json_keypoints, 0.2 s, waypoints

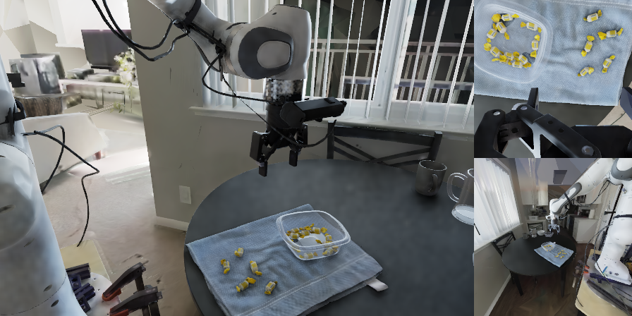R 516 -10 266, -1 0 -100, -100 0 1, 85. Camera 62 -502 602, 51 75 -42, 82 -57 0
{"arm": {"points": [516.8, -10.7, 386.0, 568.4, -10.4, 265.6, 463.2, -10.3, 266.4]}}

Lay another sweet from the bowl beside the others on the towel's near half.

{"done": true}
